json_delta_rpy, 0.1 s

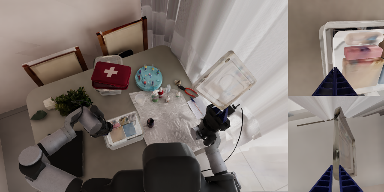R 314 -290 505, 10 -12 99, 87 48 -3, 13. L 328 242 120, 5 -14 -99, 30 -94 15, 2. Camera 18 52 1320, 40 -2 -91, -5 -100 0

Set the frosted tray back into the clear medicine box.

{"right": {"grip": 0.00}, "left": {"position": {"x": -0.2, "y": -0.5, "z": -3.5}, "grip": 0.00}}
